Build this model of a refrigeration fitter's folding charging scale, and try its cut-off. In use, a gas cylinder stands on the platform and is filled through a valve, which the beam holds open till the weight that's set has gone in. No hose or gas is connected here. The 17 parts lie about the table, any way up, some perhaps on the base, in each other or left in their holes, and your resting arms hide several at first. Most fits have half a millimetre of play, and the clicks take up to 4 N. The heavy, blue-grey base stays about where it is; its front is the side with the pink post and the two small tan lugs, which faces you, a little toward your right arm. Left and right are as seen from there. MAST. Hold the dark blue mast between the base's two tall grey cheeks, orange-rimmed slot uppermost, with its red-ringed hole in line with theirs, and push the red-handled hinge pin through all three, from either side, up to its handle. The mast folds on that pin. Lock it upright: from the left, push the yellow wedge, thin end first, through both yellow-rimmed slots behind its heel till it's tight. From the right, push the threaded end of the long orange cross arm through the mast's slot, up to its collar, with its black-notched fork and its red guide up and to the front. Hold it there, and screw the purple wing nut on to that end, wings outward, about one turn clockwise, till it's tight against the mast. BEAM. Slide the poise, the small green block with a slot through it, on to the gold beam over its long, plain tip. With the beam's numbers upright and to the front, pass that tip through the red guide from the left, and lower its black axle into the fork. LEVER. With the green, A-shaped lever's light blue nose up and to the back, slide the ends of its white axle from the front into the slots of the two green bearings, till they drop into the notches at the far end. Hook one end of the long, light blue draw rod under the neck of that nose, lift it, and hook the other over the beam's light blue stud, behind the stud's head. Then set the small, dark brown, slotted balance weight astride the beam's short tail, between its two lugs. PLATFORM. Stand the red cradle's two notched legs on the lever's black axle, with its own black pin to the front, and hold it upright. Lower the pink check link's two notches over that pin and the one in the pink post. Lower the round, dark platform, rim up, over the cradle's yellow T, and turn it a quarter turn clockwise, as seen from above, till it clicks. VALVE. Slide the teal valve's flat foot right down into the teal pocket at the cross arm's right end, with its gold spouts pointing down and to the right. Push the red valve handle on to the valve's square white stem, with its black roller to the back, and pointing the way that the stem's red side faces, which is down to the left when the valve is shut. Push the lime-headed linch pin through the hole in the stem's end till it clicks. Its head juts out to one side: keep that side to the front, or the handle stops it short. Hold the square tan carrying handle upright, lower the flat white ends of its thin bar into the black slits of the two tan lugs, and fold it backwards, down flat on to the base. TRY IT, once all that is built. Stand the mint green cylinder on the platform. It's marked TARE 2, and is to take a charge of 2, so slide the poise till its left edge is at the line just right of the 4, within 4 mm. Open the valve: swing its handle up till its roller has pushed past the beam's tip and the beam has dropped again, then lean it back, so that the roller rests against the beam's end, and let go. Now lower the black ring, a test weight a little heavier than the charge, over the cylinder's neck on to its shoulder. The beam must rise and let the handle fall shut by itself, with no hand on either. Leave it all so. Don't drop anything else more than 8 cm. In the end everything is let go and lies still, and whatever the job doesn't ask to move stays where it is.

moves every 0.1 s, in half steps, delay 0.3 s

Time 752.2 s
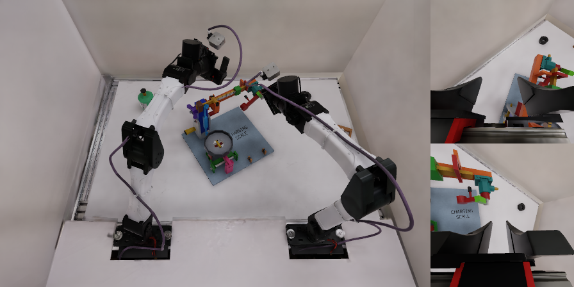C560 R560680400490553584586462535033 L503672433554541574579505439092

R557550482481518515500 L430498484497482500500
R560556482480518514500 L428506479497480500500
R574566482477522516500 L415516471494478500500
R563562482478518512500 L428502482497480500500
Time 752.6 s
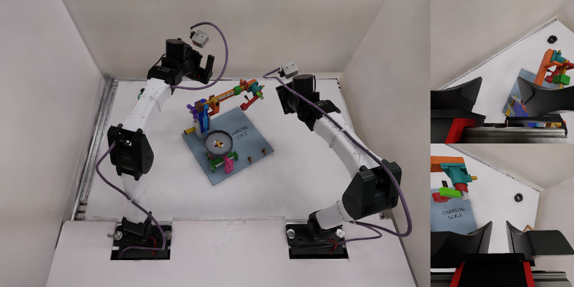C560 R572682399497557582592470525033 L489670431546543578585504448092

R561564481478518512500 L425498488501480499500
R559570481477518513500 L425506485501478499500
R571578479474522516500 L414524476497476500500
R560572482477520513500 L430518487499480499500
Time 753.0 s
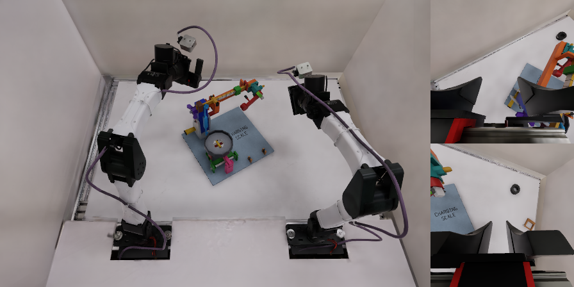C560 R583686399503561579596477514033 L477671427538545581590503456092

R560574482477520513500 L431520499501480499500
R558572483477520516500 L433530508501480499500
R573574484475524518500 L425548508499476499500
R563566485478520515500 L438538507499480499500
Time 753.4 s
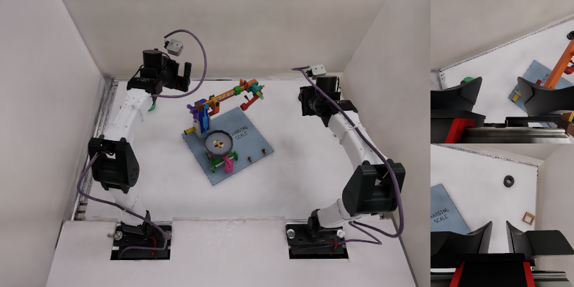C560 R592689398508565576598482505033 L467674423531547582593503464092

R557562485480518514500 L440540512499480499500
R554556487481518515500 L444542517501482499500
R565558488483522516500 L437556521499480499500
R564554489483520516500 L443558518497482500500
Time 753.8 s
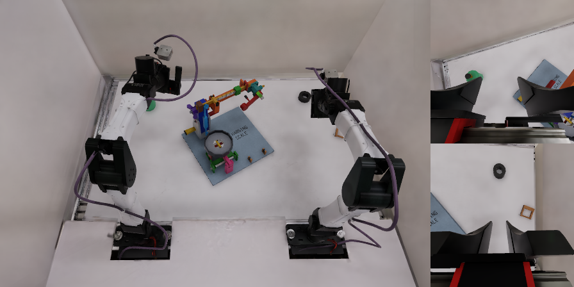C560 R603696396513571569599488493033 L457681424522550584596502473092

R564556486483522516500 L440564518496480498500
R563558488483522516500 L439578519494480500500
R570564486483524516500 L430598519492478500500
R558560486484520515500 L439592517490480498500
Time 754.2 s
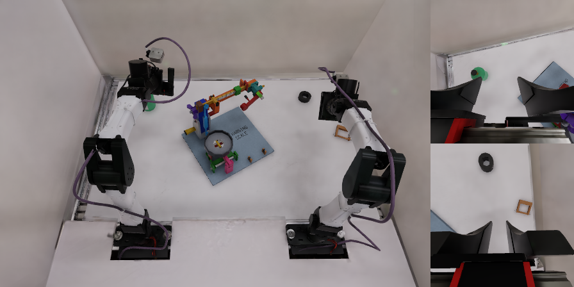C560 R613702395517576563598493482033 L449684425516548586598502481092

R557566485484520515500 L439592514492482500500
R554566487487518515500 L442588511493482498500
R564572489485522517500 L436594508494480500500
R553562489488518514500 L449586507493484498500
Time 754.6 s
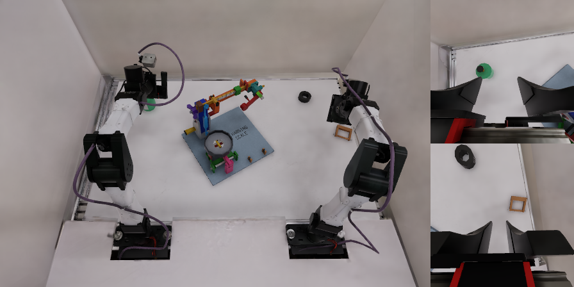C560 R622708395520580557596496472033 L441693427509550586599501489092

R538556497491512511500 L452590501493484498500
R520546501494506508500 L459582500493486498500
R517542506497504508500 L462582497493488498500
R518542508497502506500 L463580496492488500500
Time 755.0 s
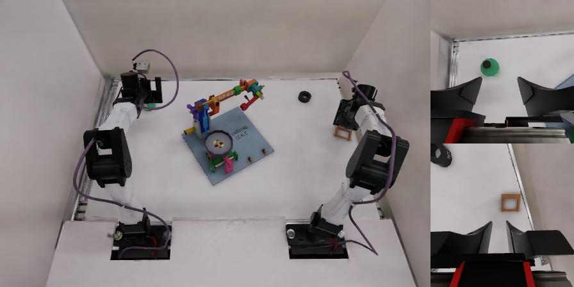C560 R631716393522584550593498462033 L433702427503552585600501496092

R518538505497504506500 L468576495492490500500
R514528503 L477560497493492498500
R511520503 L484554504493494498500
R510516502 L487550510493494498500
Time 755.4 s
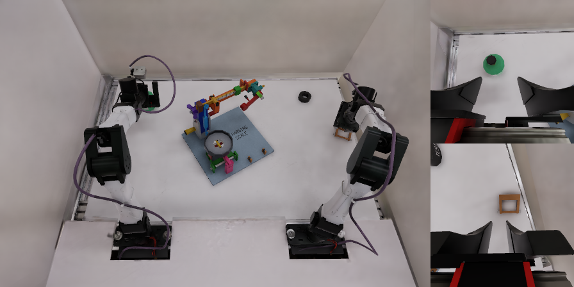C560 R632720394522585547592499461033 L428709427499553585600500501092

R510516499 L488552511493496498500
R509520497 L487548512493496498500
R507520496 L487538518496496498500
R507518496 L487526521
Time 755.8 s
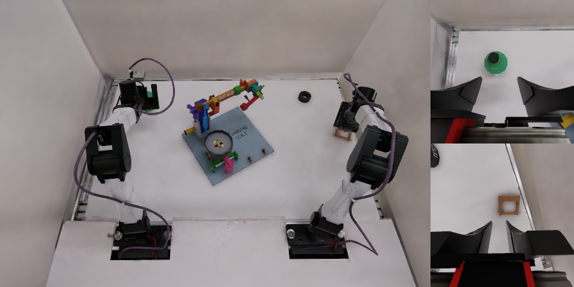C560 R633721394522585548592499461033 L427713427498555584600500502092

R502512496 L488522517
R499506499 L490522510497496500500
R497502500 L491520508
R496502498 L490520507
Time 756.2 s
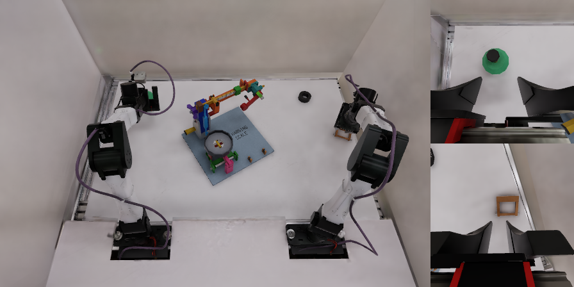C560 R634723394521586547591499459033 L426717428498557582600500503092

R497502497 L490520507
R497502497 L490522507
R497502497 L490522507
R497502497 L491520505
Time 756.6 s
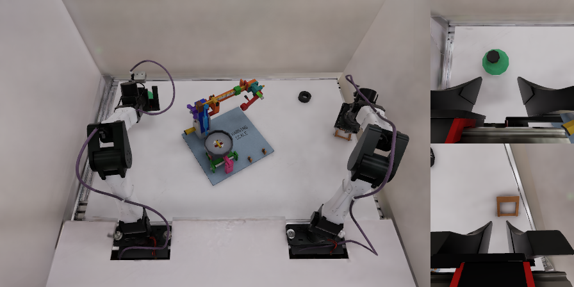C560 R634723394521586547591500460033 L426717428498556583600500503092

R497502497 L493512501
R497502497 L496502501
R497502497 L499494501
R497502497 L500496503
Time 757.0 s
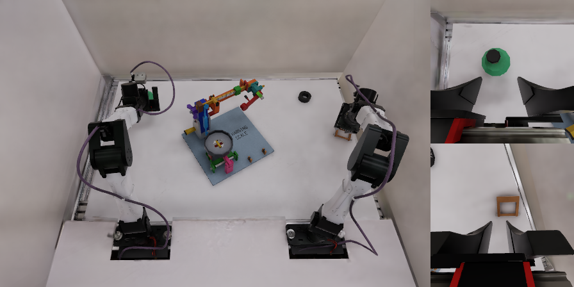C560 R634723394521586547591500460033 L425720429497558581600499504092

R497502497 L501496501
R500502497
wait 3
R504512510501496499500
R509524521502494496500
R509526521502494496500
R508534523500494497500
R509530521
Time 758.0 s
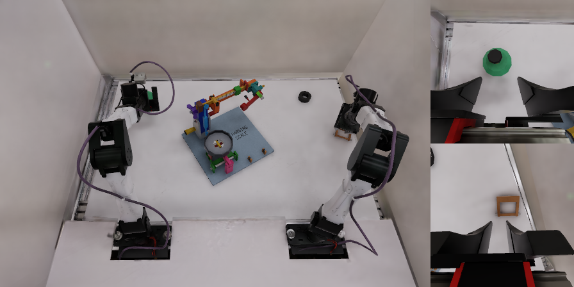C560 R634723394521586547591500460033 L425720429497558581600499504092

R508520520
R508518520503496497500
R508516520
R508514517
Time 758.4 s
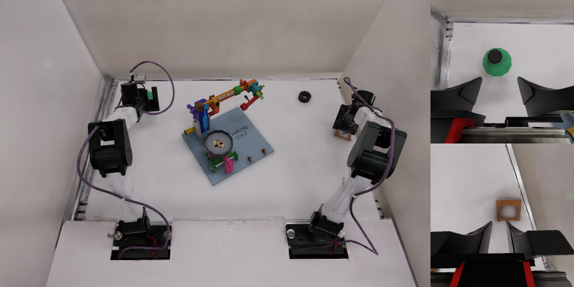C560 R635728396520586547591500460033 L425720429497558581600499504092

R508516517
R508514517
R507512516
R507512516501498499500
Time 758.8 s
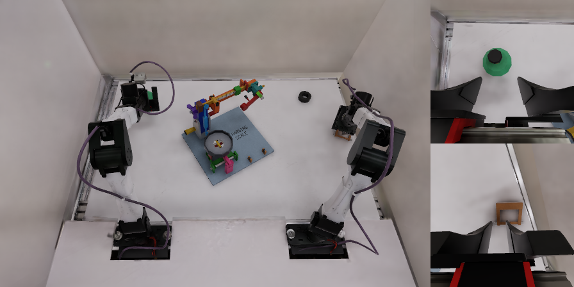C560 R636731398520586547591500460033 L425720429497558581600499504092

R507512516
R505508514
R505502514
R505498514
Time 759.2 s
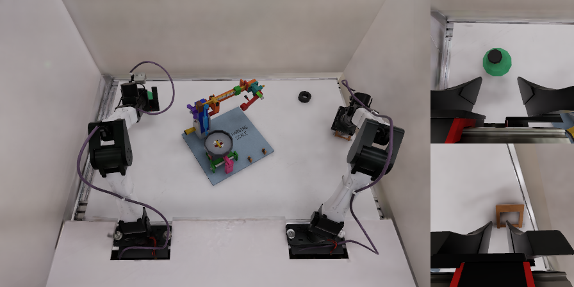C560 R636734398520586547591500460033 L425720429497558581600499504092

R507496513
R505496511
R505496511
R504496513
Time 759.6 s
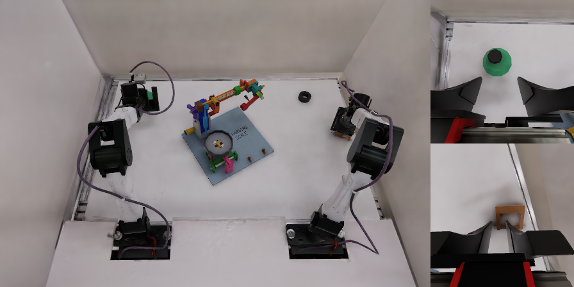C560 R636735399520586547591500460033 L425720429497558581600499504092

R504496510
R503496509
R501496504
R500496503
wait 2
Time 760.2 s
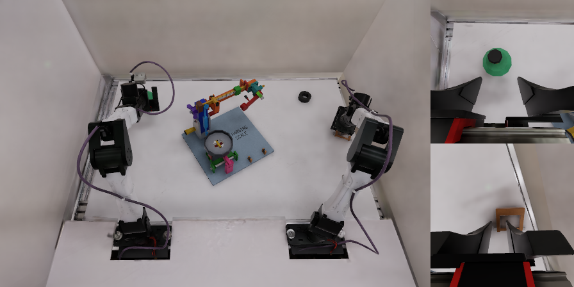C560 R637735400521586547591500460033 L425720429497558581600499504092

hold
R500500500499498501467
R500500500499498501467
R499500499499500501479
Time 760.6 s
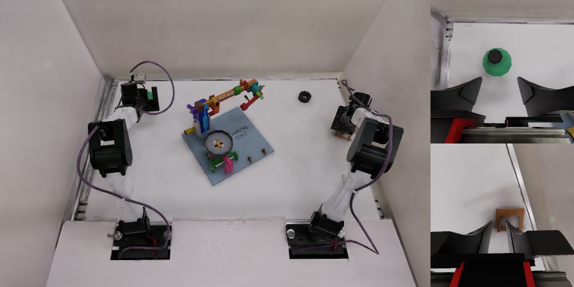C560 R637734400521586547592500460033 L425720429497558581600499504092

R497504494497500500493
R499504493496500501493
R499504493497500500493
R497504494
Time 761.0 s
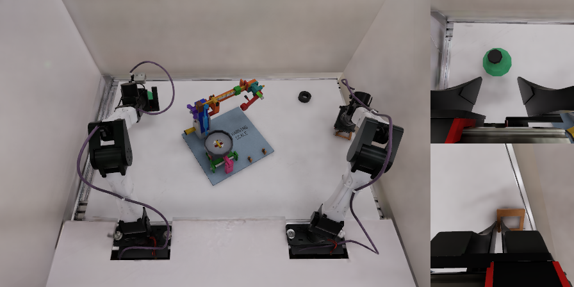C560 R637734401520585548592500461008 L425720429497558581600499504092

R499502496
hold
R499502496
hold
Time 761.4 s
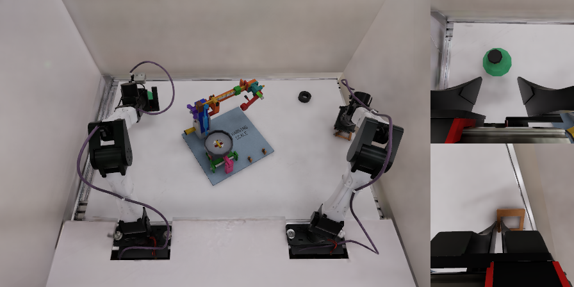C560 R637734400520586548592500461008 L425720429497558581600499504092

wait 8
R486486485497498503493
R475474471494498503493
R455462458496496501493
R436450450500494500493
R426446451506492497493
R429444457509492495493
R444452467510496493493
R447464470510498496493
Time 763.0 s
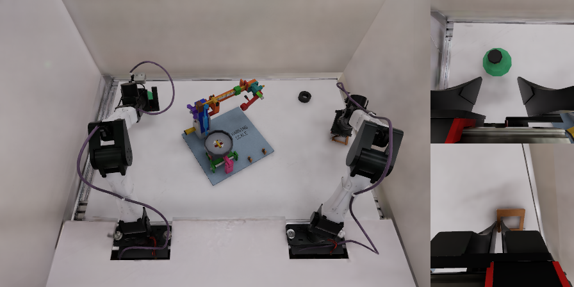C560 R629733393517588545593500464008 L425720429497558581600499504092

R446474469509500497493
R446478469509500497493
R441476470511500498493
R441476473514500498493
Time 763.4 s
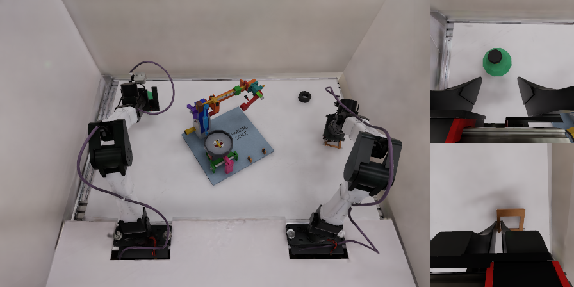C560 R617729384514588546596499472008 L425720429497558581600499504092

R450480479513500499493
R450484482513500499493
R454490486513500499493
R468490492513504499493
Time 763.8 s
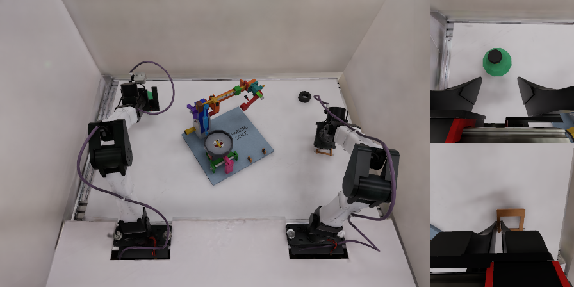C560 R607729376512588546597499477008 L425720429497558581600499504092

R470490495511504500493
R477490502513506499493
R481490507513504499493
R481492507513504499493
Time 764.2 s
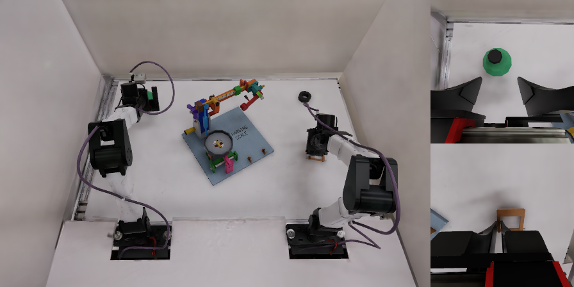C560 R599731370509588547598499482008 L425720429497558582600499504092

R486490511513506499493
R490488512513506499493
R492490515511506500493
R497490517511506500493
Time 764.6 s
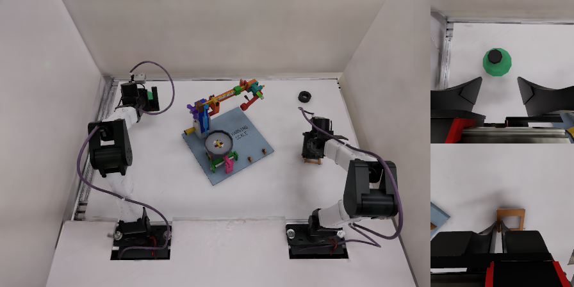C560 R595732368508588547599499484008 L425720429497558582600499504092

R497494517511506500493
R497494517510506499493
R497496514508506500493
R500498514507506499493
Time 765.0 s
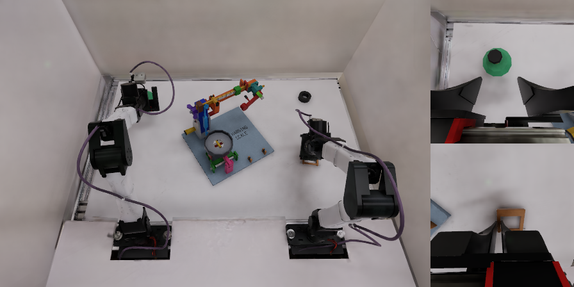C560 R593734367508587548599500485008 L425720429497558582600499504092

R501498513507506499493
R501496513506506500493
R502496511506506500493
R502496511506506500493
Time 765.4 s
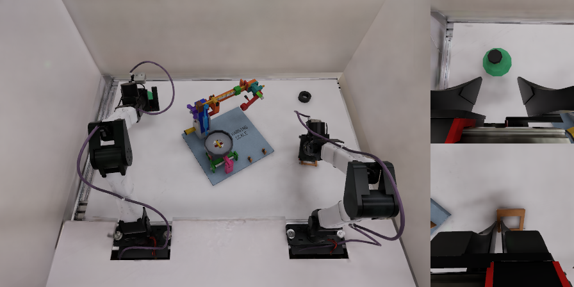C560 R592734367508587549599500485008 L425720429497558582600499504092

R501496510506506500493
R501496510504506502493
R503496509503506500493
R503496509
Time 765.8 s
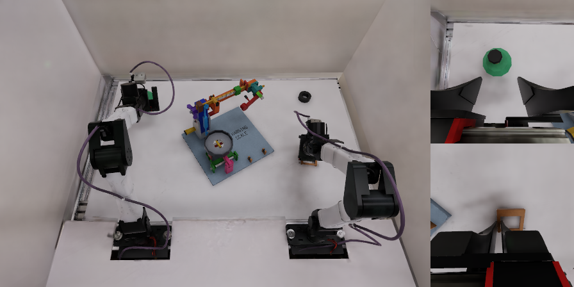C560 R592734367508587549599500485008 L425720429497558582600499504092

R503496509
R501496507
R501496507
R500498506
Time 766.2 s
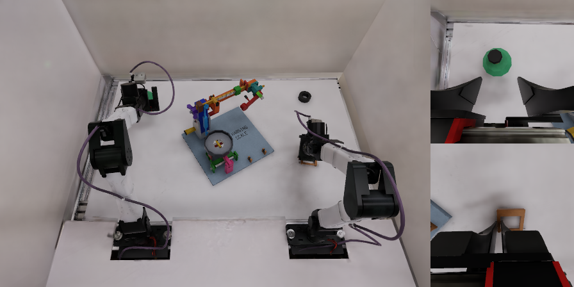C560 R592734368509586550599500483008 L425720429497558582600499504092

R500498506
R500498506
R498496504
R498496504
R500496503
R500496503
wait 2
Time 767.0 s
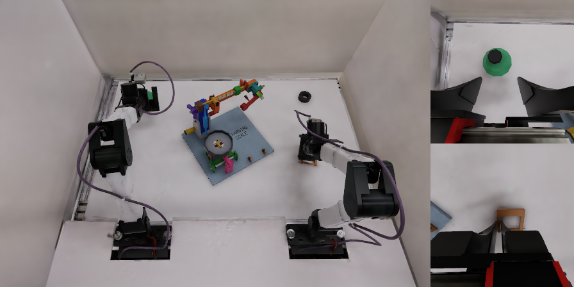C560 R592734368509586550598500482008 L425720429497558582600499504092

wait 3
R500502497
R500504497
R501504499500500500517
R501504499500500500517
R501504499500500500518
R500504497
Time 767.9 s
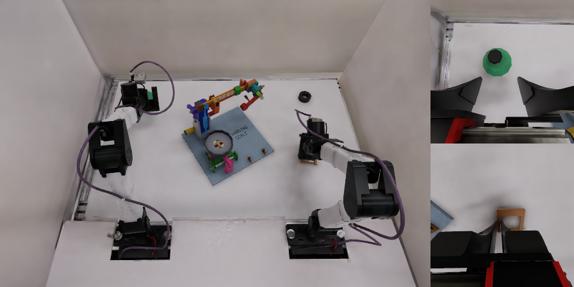C560 R592734369509586551598500482008 L425720429497558582600499504092

R501504499
hold
R500504497
R500504497
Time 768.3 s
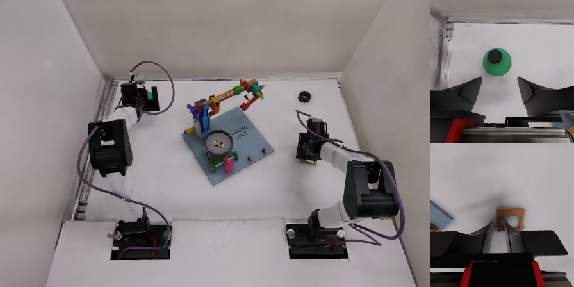C560 R592734369509586551598500482026 L425720429497558582600499504092

R500490494
R500476492497500500500
R499472484493498501500
R498464477490498501500
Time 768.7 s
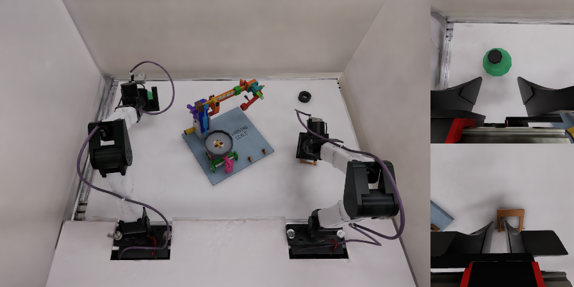C560 R592734369509585551598500482026 L425720429497558582600499504092

R501466477477496505540
R504474475463494510540
R509480480449494513540
R515492475439494514524
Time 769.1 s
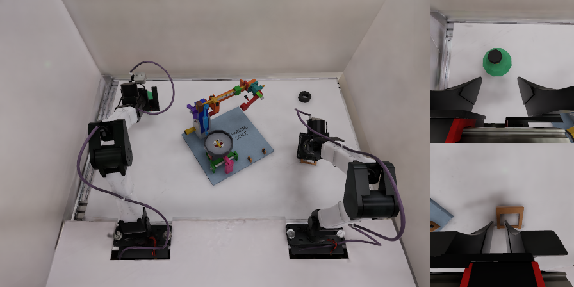C560 R592732368509587548598499482032 L425720429497558582600499504092

R515496466432496515519
R512492461430496516508
R511488462430496516500
R510488461430496516500
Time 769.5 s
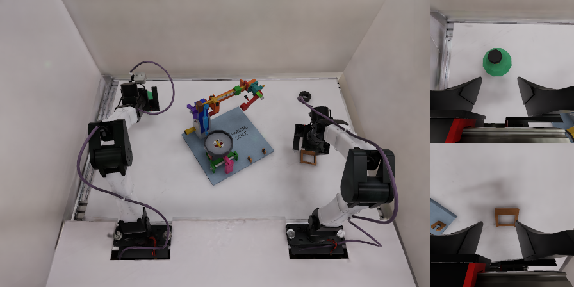C560 R595728371506595532598500482083 L425720429497558582600499504092

R507490458432496515500
R506488456433498516500
R504490461444498514500
R501490463457500513500
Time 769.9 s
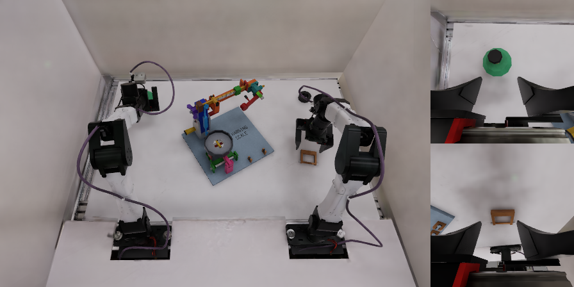C560 R598728374501600502598499482087 L425720429497558582600499504092

R500490465469500510500
R499488470476500509500
R501490480480500508500
R500492486481500509500
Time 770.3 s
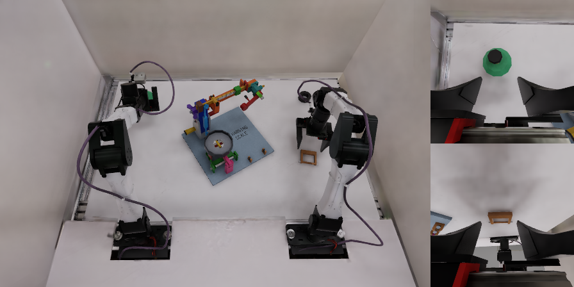C560 R600730374498599486598499482087 L425720429497558582600499504092

R500494486481500509500
R501492480483500508500
R498488474484500507500
R495484472486500508500
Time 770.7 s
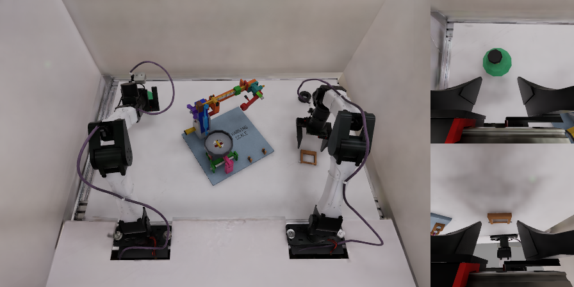C560 R600730376498598482598499482087 L425720429497558582600499504092

R497484473487500507500
R495484474487500507500
R496484476487500507500
R498486477490500507500
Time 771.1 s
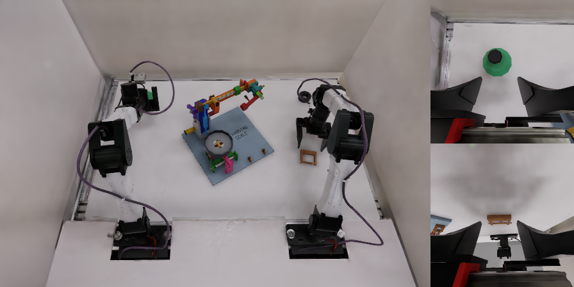C560 R600731376497598480598499482087 L425720429497558582600499504092

R498490480491500505500
R496496484493500504500
R496498490
R496500496
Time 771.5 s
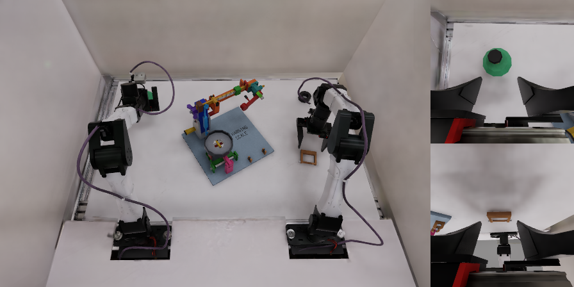C560 R600729374495597477598501482087 L425720429497558582600499504092

hold
hold
hold
R503514503502500496500
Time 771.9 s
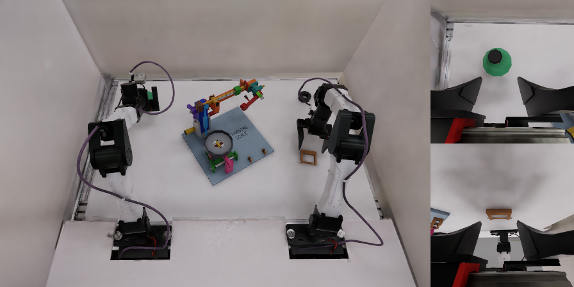C560 R600729373494596475598502482087 L425720429497558582600499504092

R507522504504500493500
R507526504504500493500
R504528504504500496500
R501524504
R501522504
R500522503501502499500
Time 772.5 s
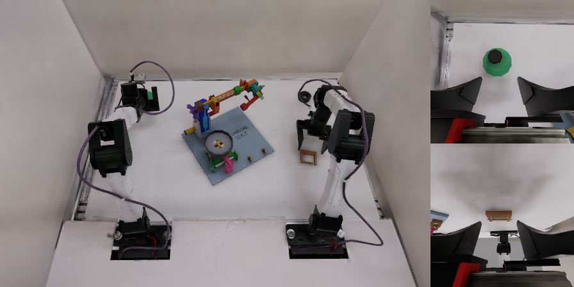C560 R600731373494597475598502482087 L425720429497558582600499504092

R501520504
R503522503
R501522499500500497500
R501518499
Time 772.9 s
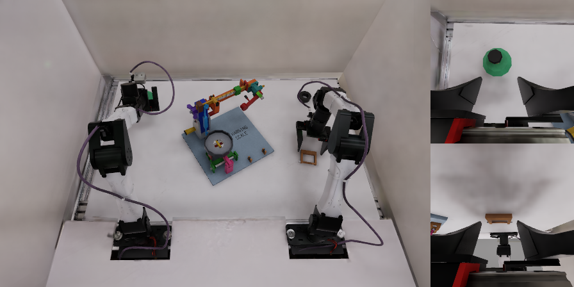C560 R600732373494597475598502482087 L425720429497558582600499504092

R501514499
R504512502
R503510500
R501510501
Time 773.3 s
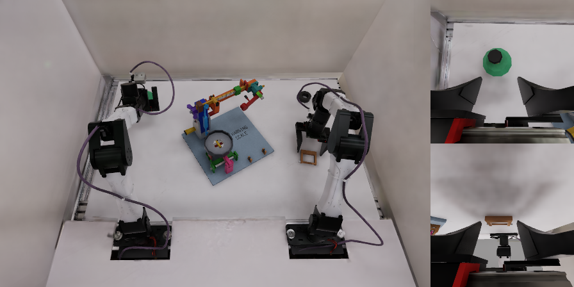C560 R600734372494597475598502482087 L425720429497558582600499504092

R501510501
R501508501
R503506500
hold
hold
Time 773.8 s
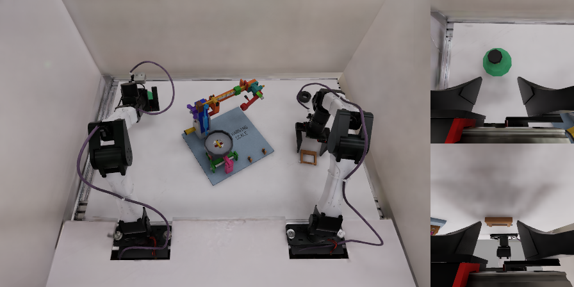C560 R600735372494597475598502482087 L425720429497558582600499504092

hold
R501500499499502499460
R500500500499502499460
R500500500499502499460
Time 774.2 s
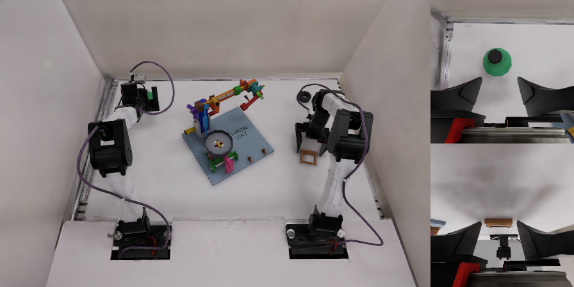C560 R600735373494597476598501482087 L425720429497558582600499504092

R500498500500502500460
R500498500500500500460
R500498500500500500460
hold
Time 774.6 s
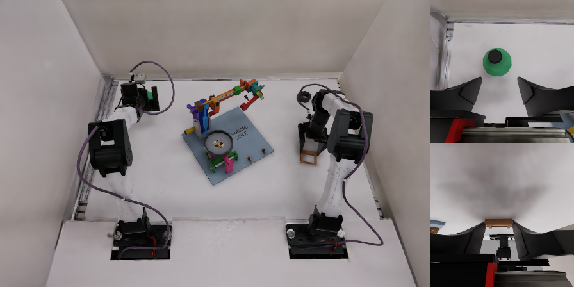C560 R600735373494597475598501482064 L425720429497558582600499504092

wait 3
R490476507513494502490
R481452515525486506490
R471434519541480508490
R461418526556476510490
R452410531566474512490
R447414534570474513490
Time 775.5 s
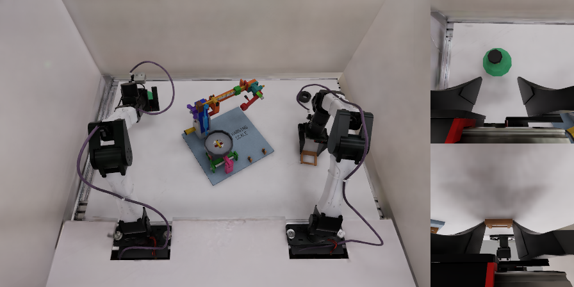C560 R600735372495597477599501483064 L425720429497558582600499504092

R442426532570472513490
R441436531569472515490
R440438532569472515490
R438436536572472515490
